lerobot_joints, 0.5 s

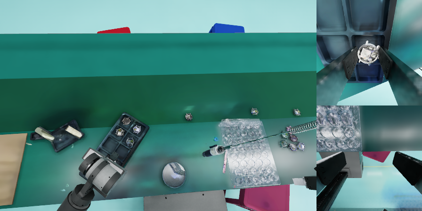R joints 134 -68 62 114 56 -137 -125, 286 -411 129, -3 0 -100, -1 -100 0, 86. L joints -115 -69 125 -104 -33 110 -6, 402 394 41, 0 -1 -100, -57 -82 0, 36. Camera 373 240 821, 36 -8 -93, -7 -100 6
{"right_j1.pos": 134.4, "right_j2.pos": -68.4, "right_j3.pos": 61.7, "right_j4.pos": 114.2, "right_j5.pos": 56.4, "right_j6.pos": -137.2, "right_j7.pos": -125.4, "right_grip.pos": 100, "left_j1.pos": -114.8, "left_j2.pos": -69.1, "left_j3.pos": 125.1, "left_j4.pos": -104.0, "left_j5.pos": -33.1, "left_j6.pos": 110.4, "left_j7.pos": -5.8, "left_grip.pos": 42}

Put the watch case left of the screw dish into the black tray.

{"right_j1.pos": 134.4, "right_j2.pos": -68.4, "right_j3.pos": 61.7, "right_j4.pos": 114.2, "right_j5.pos": 56.4, "right_j6.pos": -137.2, "right_j7.pos": -125.4, "right_grip.pos": 100, "left_j1.pos": -113.4, "left_j2.pos": -69.0, "left_j3.pos": 125.4, "left_j4.pos": -102.5, "left_j5.pos": -31.8, "left_j6.pos": 107.9, "left_j7.pos": -4.9, "left_grip.pos": 35}
